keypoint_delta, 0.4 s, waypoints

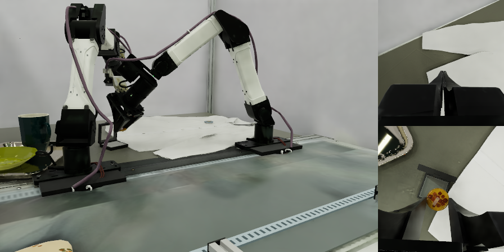R -225 199 1013, -67 66 35, 44 -3 90, 43. L -298 78 1325, -4 44 90, 100 0 5, 0. Camera 273, 0 19 98, 100 -1 0

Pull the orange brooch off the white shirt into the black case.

R482525502502497507490499485 L500502499500498502500498502
